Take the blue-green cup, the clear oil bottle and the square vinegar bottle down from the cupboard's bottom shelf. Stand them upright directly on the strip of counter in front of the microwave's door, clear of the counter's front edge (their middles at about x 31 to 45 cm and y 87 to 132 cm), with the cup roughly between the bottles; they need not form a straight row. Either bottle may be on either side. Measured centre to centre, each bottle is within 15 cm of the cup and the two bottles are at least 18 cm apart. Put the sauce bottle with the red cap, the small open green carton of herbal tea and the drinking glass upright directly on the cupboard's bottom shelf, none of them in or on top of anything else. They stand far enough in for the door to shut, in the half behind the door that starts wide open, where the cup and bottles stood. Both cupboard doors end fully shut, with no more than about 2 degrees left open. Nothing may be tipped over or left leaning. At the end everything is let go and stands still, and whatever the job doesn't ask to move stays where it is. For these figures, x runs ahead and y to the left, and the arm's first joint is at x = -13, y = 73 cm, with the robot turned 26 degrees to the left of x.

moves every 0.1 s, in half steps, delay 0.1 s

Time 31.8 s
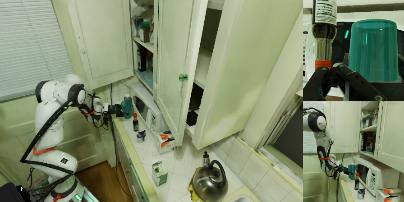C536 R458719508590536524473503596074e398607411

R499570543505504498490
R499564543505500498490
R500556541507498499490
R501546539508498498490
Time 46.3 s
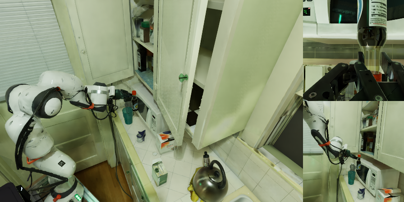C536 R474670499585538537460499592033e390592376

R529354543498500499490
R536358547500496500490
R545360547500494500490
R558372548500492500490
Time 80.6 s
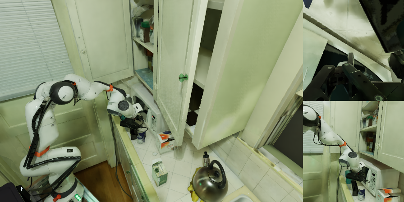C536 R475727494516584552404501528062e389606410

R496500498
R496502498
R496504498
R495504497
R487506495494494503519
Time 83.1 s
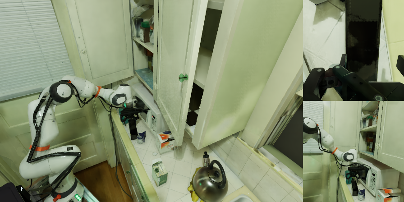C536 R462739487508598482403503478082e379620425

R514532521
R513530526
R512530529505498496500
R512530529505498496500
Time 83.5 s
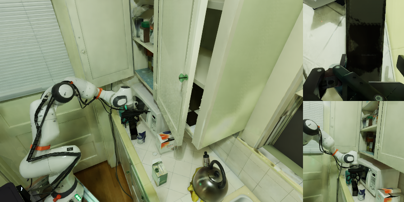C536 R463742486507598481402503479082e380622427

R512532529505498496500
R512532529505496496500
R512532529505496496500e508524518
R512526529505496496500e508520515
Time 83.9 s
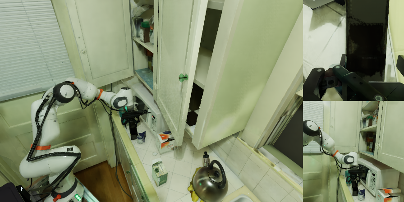C536 R464744486507598480402503479082e380623428

R510520528505498496500
R510512528505498496500
R510510528505496496500
R508510527505496496500
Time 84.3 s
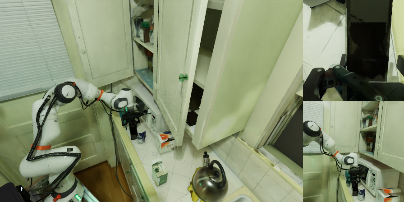C536 R464746486507598481402503479082e381623428

R506510526503496495500
R506510522
R506508515
R504508509
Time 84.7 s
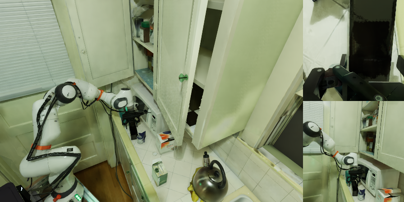C536 R464746489509598482403505477082e381624429

R503504504
hold
hold
hold
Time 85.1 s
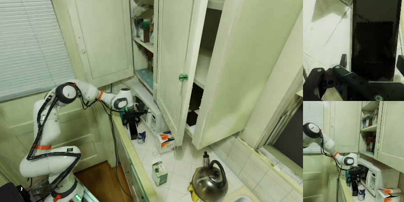C536 R465747489510598482403506477082e381626430

hold
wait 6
R498498499502500501460
R498498499502500501460
R498496499502500501460
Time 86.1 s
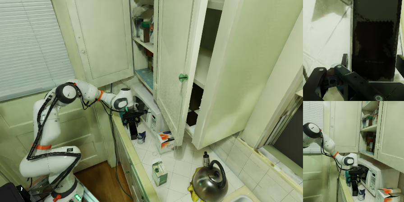C536 R465747490510598482403506477068e381626430

R499498497500500500460
R497498496499500502460
R496500495499500502460
R496500495499500502460
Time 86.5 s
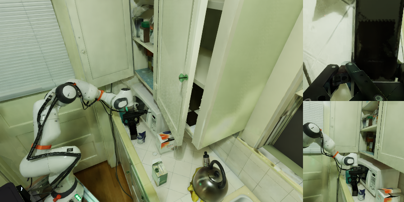C536 R465747490510598483403506477054e381625430

R496500495499500502460
R496500495
R496500495
R496500495
R496500495
R497500496
R497500496
R496500498
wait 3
R496486498504504502490
R495474497508508502490
R496462500514512503490
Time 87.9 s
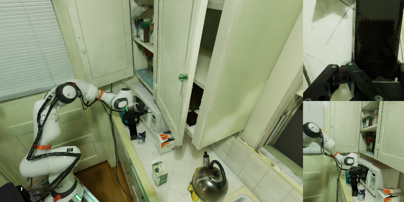C536 R465747489509598483403505478054e382624429

R498450504517514502490
R498440508521518503490
R497436510522518501490
R506432515523518499490
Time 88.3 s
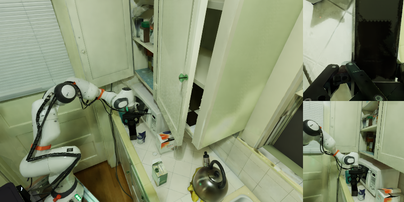C536 R464744488505599487402503482054e382621427

R514434521523518496490
R517446523519514494490
R517458523514512492490
R517468523512510491490
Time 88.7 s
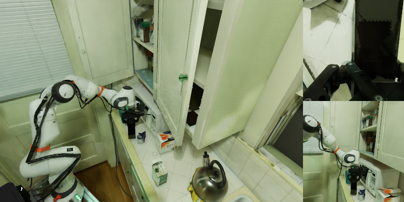C536 R463738487501600493401500488054e383616422

R519474524510508490490
R521474525508508489490
R521474525508506489490
R518476521507506490490
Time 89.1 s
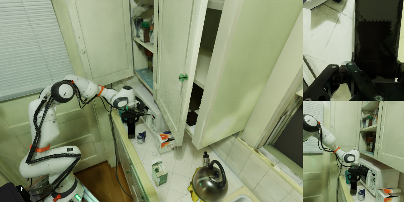C536 R464737488502600494401502489054e383615422

R512482516506504494490
R507490508
R504496502
hold
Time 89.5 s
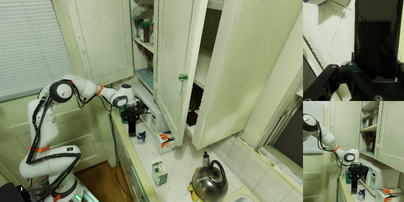C536 R465734490506600497400505492054e382615421

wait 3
R499496502508500502490
R496488503519502503490
R496478503531504506490
R494470503542504507490
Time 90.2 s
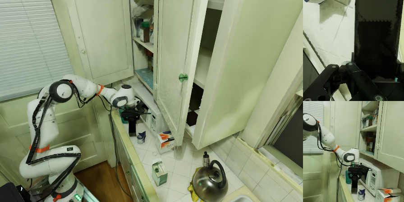C536 R467734491506600504400506495054e383613419

R492462502550504509490
R489458503552504510490
R489456503553504511490
R492454507554504509490
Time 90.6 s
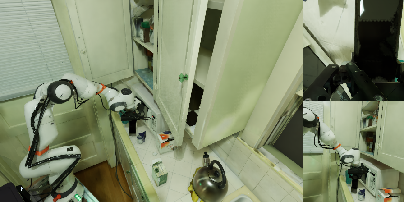C536 R467730492505597524400504501054e386607412

R497452510556504506490
R500448512555504503490
R502446513555506500490
R503444515554506497490
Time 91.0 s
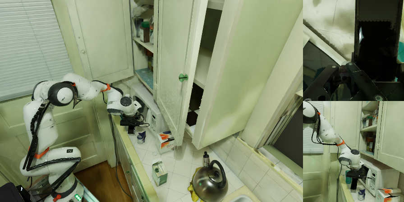C536 R467725493503585552400498508054e393602403

R503444515553506495490
R504444514553508495490
R504442514554508493490
R505440516556506494490
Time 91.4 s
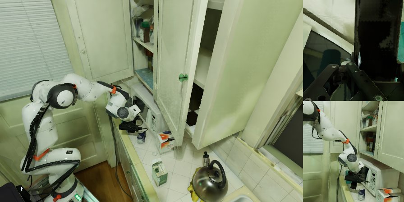C536 R468721493509570571401497516054e396599398

R506436519557506492490
R509434521558506490490
R514432521559508489490
R516434520558510486490
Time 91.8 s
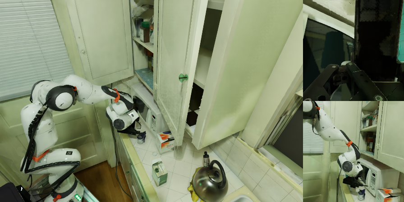C536 R468716495514550585402493520054e397598395

R516434516559512484490
R517434514557512483490
R517440511556514480490
R519448511554516480490
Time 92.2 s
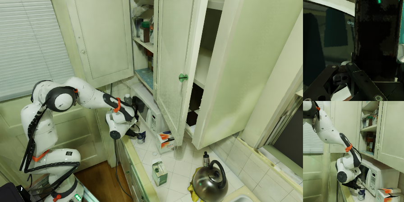C536 R468710497522526594404490525054e398598395

R520466504539514478490
R518484501524512477490
R511508497502506480490
R504522497488502484490
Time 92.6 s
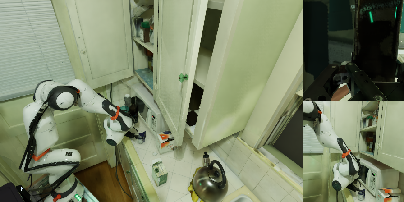C536 R469708496529513595405491531054e398599397

R500530491484498487490
R500534488485498490490
R501522494491498491490
R499524497496496491490
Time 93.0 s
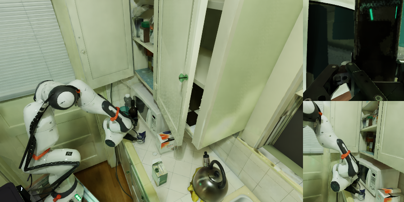C536 R469715492531520593405496532054e398600399

R502522501499496490490e484520542
R502516505501496489490e482520542
R506512510503496490490
R510508515507498492490
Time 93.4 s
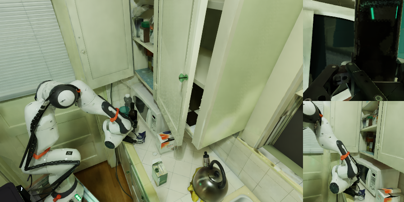C536 R468720491530523592405498532054e397601402

R515504515507498492490
R516502513508498493490
R513500514508498493490e479528548
R512506511507500492490e475530550
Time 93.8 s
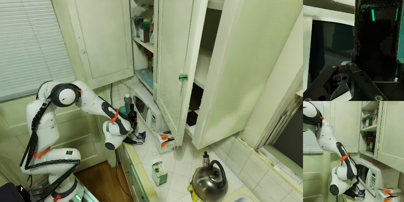C536 R468722491530522593405498531054e395603406

R510508510507500492490
R507508508504498493490
R508508507503498495490
R509508505
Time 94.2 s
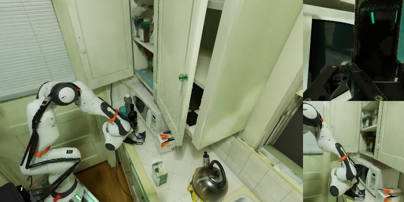C536 R468722491530520593405498531054e393605409

R507508504
R507508504
R507508504
R507508504
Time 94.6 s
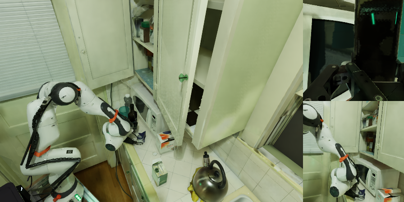C536 R468722492530519594405499531054e393606410

R505506503
R504506502
R503506499
R501506498
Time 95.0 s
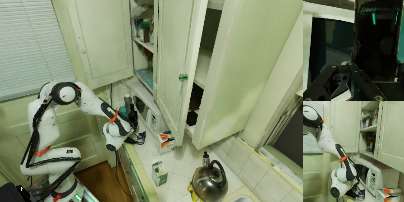C536 R469722492530518594405500530054e392607411

R499506497
R499506497
R499506497
R499506497
R499506497
R499506497
R499506497
R499506497497500501535
R499506497497500501535
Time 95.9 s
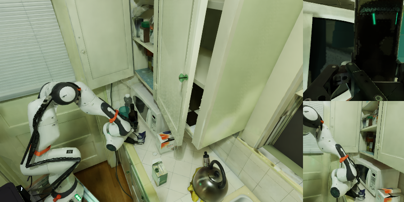C536 R469722492530518594405500530054e392607412

R499506497497500501535
R497500501500500500526
R485492481498498499517e487490486
R473488458496496500507e490474465
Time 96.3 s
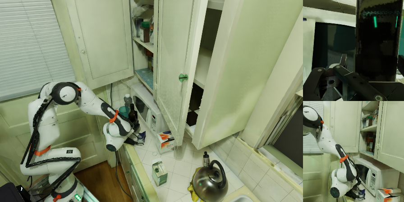C536 R469724491530520593405500531085e392607412

R465490431492492502500
R455492412490490506500
R464492399493490510500
R471490393496490511500e527454417
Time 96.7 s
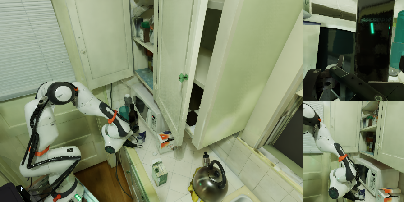C536 R467726481527528592404501528088e391604408

R477486421500492509500e516466438
R489484428501490514500
R499484436502486517500
R512482427502484522500
